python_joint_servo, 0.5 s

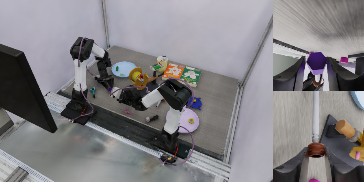R joints 76 86 32 26 16 -39, 153 53 96, 47 76 -45, 75 -7 66, 22. L joints 4 109 61 -64 22 -62, 223 226 39, -32 -41 -86, 91 -38 -16, 27. Camera -623 -412 1006, 65 33 -69, 45 -89 0
right.servo_j([1.334, 1.497, 0.555, 0.449, 0.286, -0.678])
right.gripper.move(0.022)
left.servo_j([0.069, 1.909, 1.072, -1.114, 0.387, -1.074])
left.gripper.move(0.027)

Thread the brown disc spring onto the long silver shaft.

right.servo_j([1.332, 1.521, 0.563, 0.463, 0.284, -0.680])
right.gripper.move(0.000)
left.gripper.move(0.000)
